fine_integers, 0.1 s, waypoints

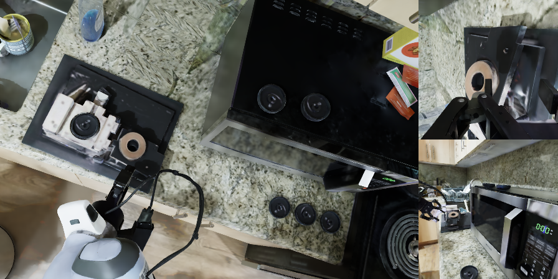R 561 174 88, 70 -36 -62, -58 22 -78, 57. Camera 452 208 1006, 21 -25 -95, -5 -97 24
56110,17413,8818,-13749,20856,-10579,5723

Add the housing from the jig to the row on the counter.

58158,20976,13723,-12416,22850,-7521,5735
